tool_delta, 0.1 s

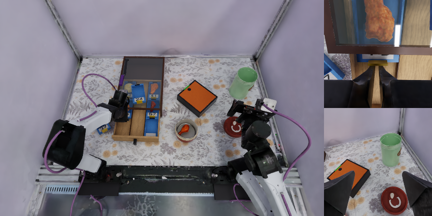R 322 675 395, 23 3 97, 97 10 -24, 87. L -221 923 462, 2 87 48, 100 0 -3, 8. Camera 966, -2 87 49, 100 2 0

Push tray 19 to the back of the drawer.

R500500500500500500500 L508501499500503500499
